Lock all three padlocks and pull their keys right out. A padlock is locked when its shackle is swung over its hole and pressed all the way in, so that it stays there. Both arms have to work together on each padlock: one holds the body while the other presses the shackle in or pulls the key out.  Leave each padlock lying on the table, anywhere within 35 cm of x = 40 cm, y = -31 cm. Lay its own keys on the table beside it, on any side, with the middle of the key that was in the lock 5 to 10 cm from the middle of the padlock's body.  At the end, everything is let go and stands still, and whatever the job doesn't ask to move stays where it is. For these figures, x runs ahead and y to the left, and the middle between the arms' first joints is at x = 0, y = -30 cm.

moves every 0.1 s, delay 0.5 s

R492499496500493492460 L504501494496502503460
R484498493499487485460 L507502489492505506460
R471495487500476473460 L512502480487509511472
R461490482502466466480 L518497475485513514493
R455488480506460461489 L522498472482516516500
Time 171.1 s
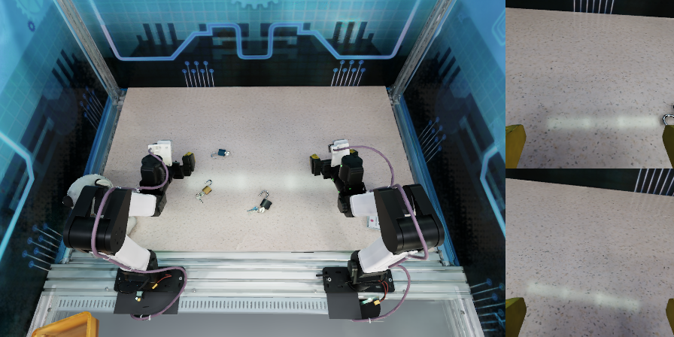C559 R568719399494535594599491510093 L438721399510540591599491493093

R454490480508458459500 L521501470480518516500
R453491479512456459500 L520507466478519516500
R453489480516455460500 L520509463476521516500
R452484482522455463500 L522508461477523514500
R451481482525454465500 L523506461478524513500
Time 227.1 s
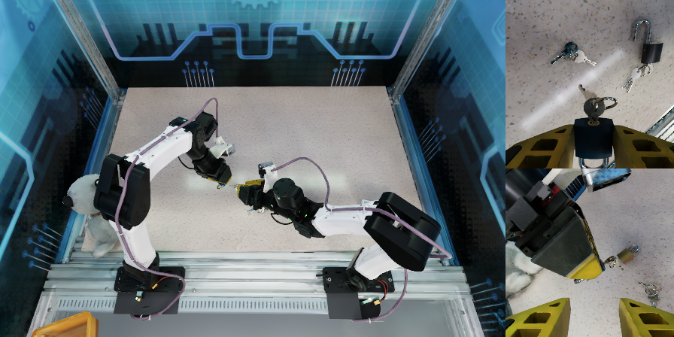C559 R493708362427531560566552554030 L481719366541589483577456455024

R490494501526481487500 L510496502533548469490
R489496501526481487500 L509496501534547468490
R487502502520484489500 L509495501531539470490
R484507503513487491500 L508495501527532473490
R485507502507490495500 L508494502518521479490
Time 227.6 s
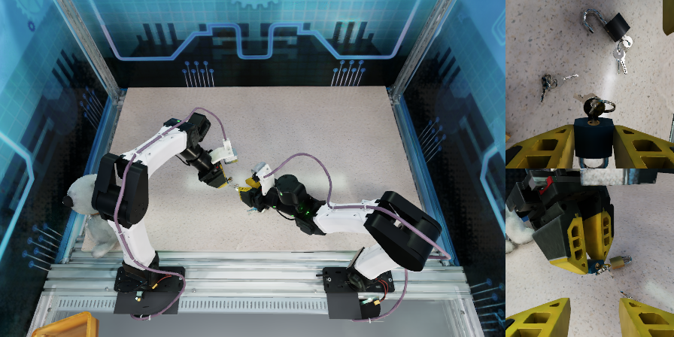C559 R493708363422530555561516578030 L481719366554582480517466408024

R489504501503493498500 L507494503511513484490
R492502500501494500500 L506495503506507488490
R493500500500495500500 L505495503503503490490
R493501500499496501500 L505494503502501490490
R493501500499496501500 L505494503501501491490
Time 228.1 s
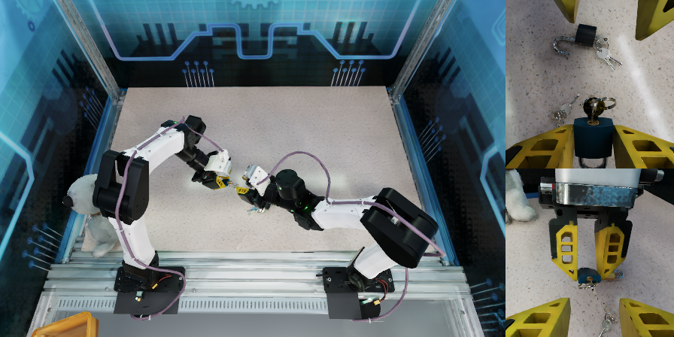C559 R491707364418529550548486586030 L482720367563574476465499406024

R495502500499497501500 L504495502500500492490
R497500500 L504497501499500494490
R498498500 L503498500499500496490
R498496500
R499497501
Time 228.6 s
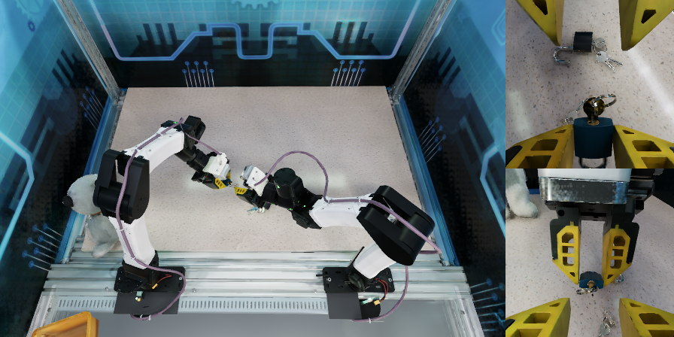C559 R489708364417529548545483588030 L483720367565572476458509410024

R499497501
R499498501
R499498501
hold
hold
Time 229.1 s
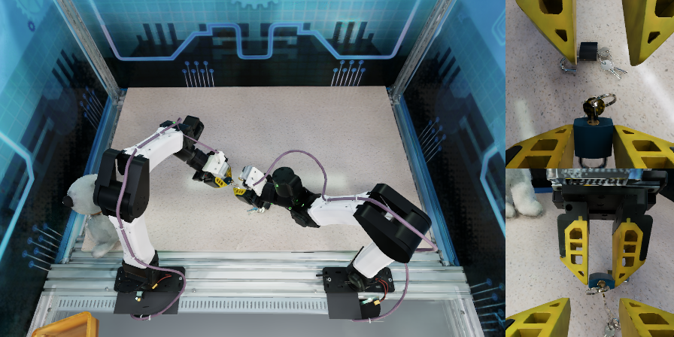C559 R489709364416530546543484589030 L484718368570567476458511410024

hold
hold
hold
hold
R498501504499500499500
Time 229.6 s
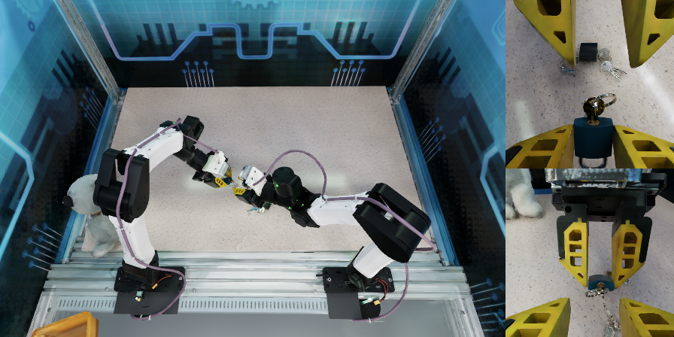C559 R488708364416529546543484589030 L484718368570567476458511410024

R496503508499500498500
R493506509498500497500
R494512507497499496500
R496515504496499495500
R497517502496499495500
R498515501496499495500
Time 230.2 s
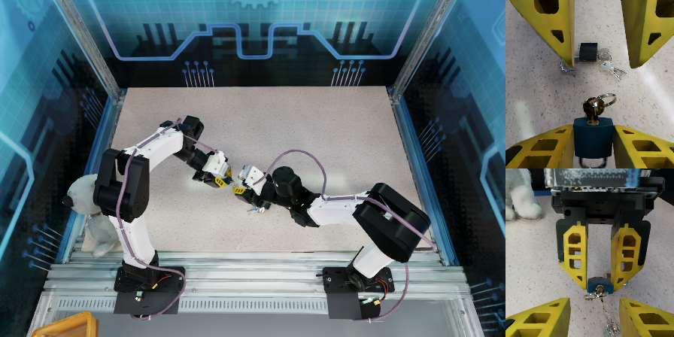C559 R488707364416528546543484589030 L484718368570567476458511410024

R498516501496499495500
R498516501496499495500
R498516500496499495500
R500515498496499495500
R501513497497499496500
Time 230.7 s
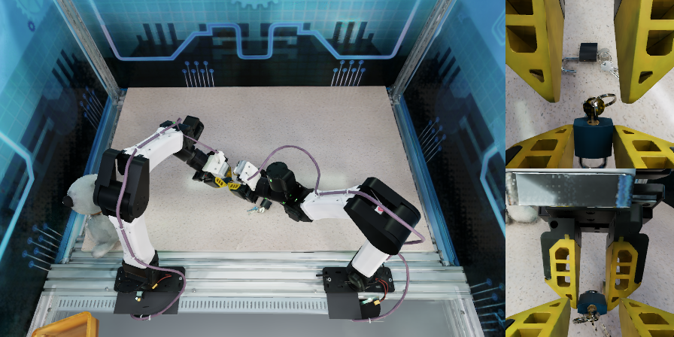C559 R484708368416528546543484589030 L484718368570567476458511410024

R502512497497499496500
R502511497497499496500
R502511496497499496500
R502510497497499496500
R502509497497499496500
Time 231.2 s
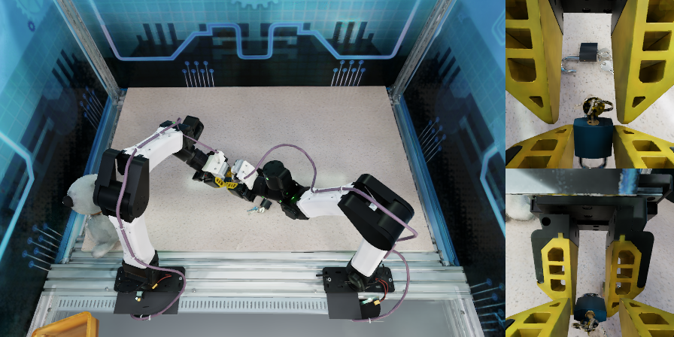C559 R483710369416530546543484589030 L484718368570567476458511410024

R502507497498499497500
R501504498
R501502499
hold
hold
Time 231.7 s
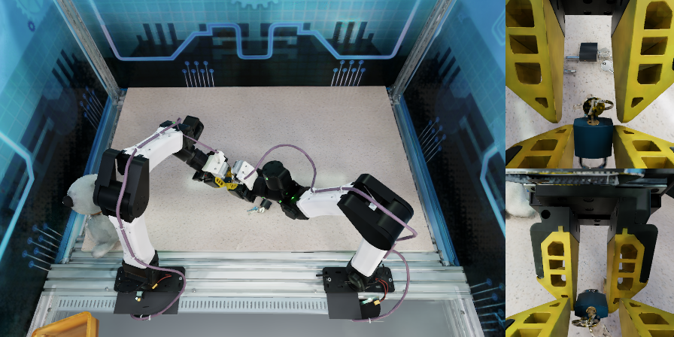C559 R483711369416531545543485589030 L484718368570567476458511410024

hold
hold
R500499500500500501470
R500499500500500501470
R500499501500501501484
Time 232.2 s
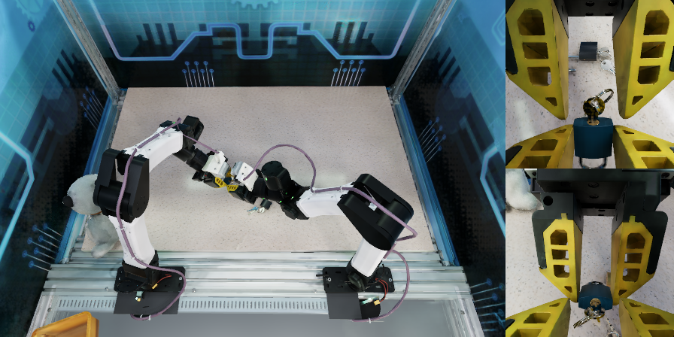C559 R483713368417534544541485590030 L484718368570567476458511410024

R500499501500501501484
R500499501500500500484
hold
hold
hold
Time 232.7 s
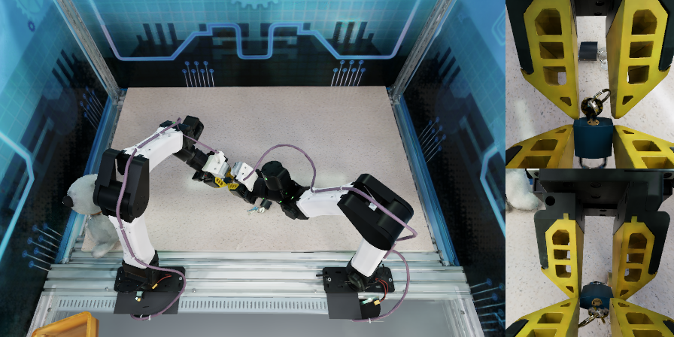C559 R483713368417534543541485590018 L484718368570567476458511410024

hold
R501497500501500501490 L499501500
R503494500 L498502501500500501490
R505490498 L497503501
R508485497502501502490 L496504501500499502490
R512480495502501502490 L495505502
R515475493503501503490 L494506502500499503490
R517474492503501503490 L494506502
R516478491502500502490 L496505501
R515490488 L497503501
R514498487 L498502501
R511503488498499497490 L498501501
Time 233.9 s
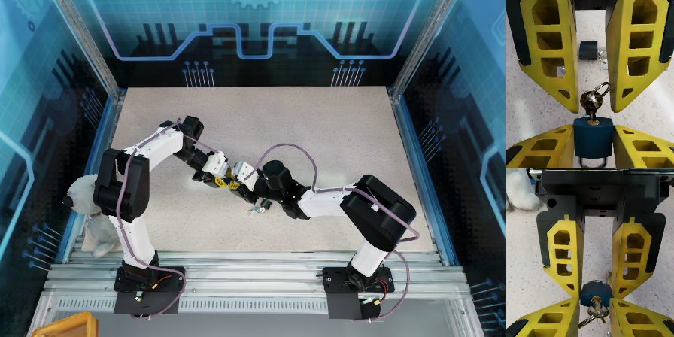C559 R484712368417535543541486590017 L484719368570567476458511410024

R508504490
R507504492
R506504492
R506503492
R504501494
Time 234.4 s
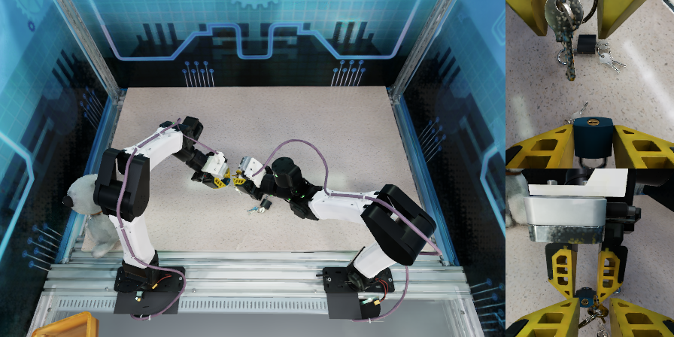C559 R488702367416529545543484589017 L483720368568569476458510410024

R502500496
R500500498
hold
hold
hold
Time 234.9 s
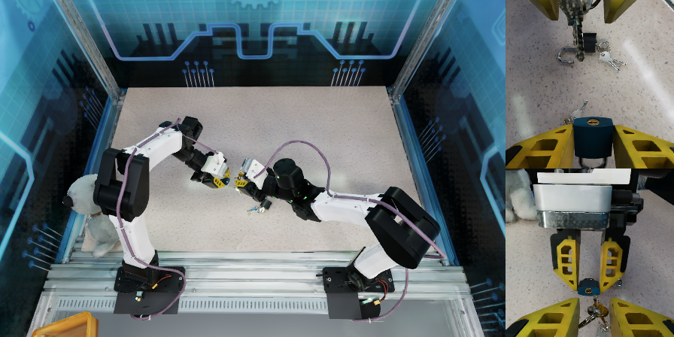C559 R490703365416531545542485589017 L482720368568569476458510410024

hold
R495508494498500500490 L492501501500495506490
R490516489496500499490 L484503501500490512490
R483528483493501499490 L470505502500481520490
R476537480491502498490 L461500505504474526490
R473545483490504498490 L456496509508468528490
R472544487490507498490 L455496513511465529490
R469539495492508499490 L453502514511463528490
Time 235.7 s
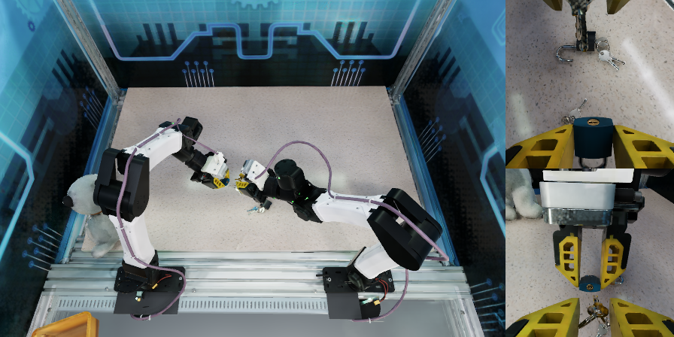C559 R490704364416532544541485590017 L481722368567571476460507409024

R464534502494508501490 L451506516512461528490
R456525515497508502490 L455519517509464527490
R450517524499507504490 L459528519505468525490
R454508526501506505490 L473531520501478519490
R462507523502505505490 L484531519498486513490
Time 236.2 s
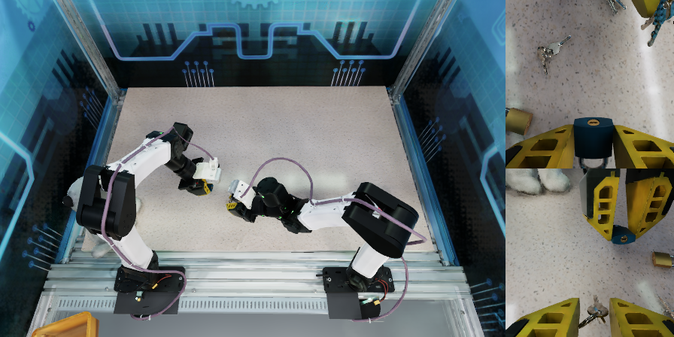C559 R481721352417544534535494593017 L466725365546589492488497401024

R474506517501505504490 L492522516500492508490
R480505513501505503490 L496511516504496504490
R486504510501505502490 L499499518508497502490
R489503509501505502489 L500497516507498501490
R491502508501504502489 L500497513506498501490
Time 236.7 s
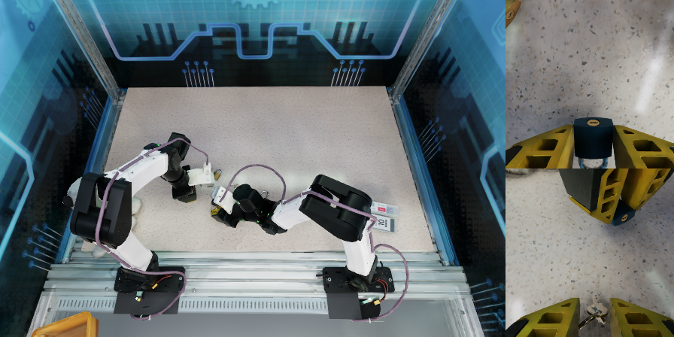C559 R468734354419549533537498593017 L451736364517599500523496403024

R492503508501504502489 L499497512506499501490
R492503508501504502490 L499497512506499501490
R492503508501504502490 L499497512506499501490
R494502506501504502490 L499497510505499501490
R497501503500503501490 L500497508504499501490
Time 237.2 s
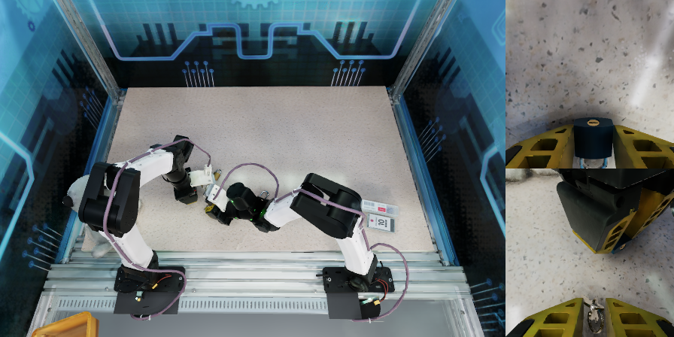C559 R463735356419548534537498593012 L450741365513599498527494404024

R498499502 L500497505
R498497502 L500497503
R498497502 L501497502
L501497501
L501498501
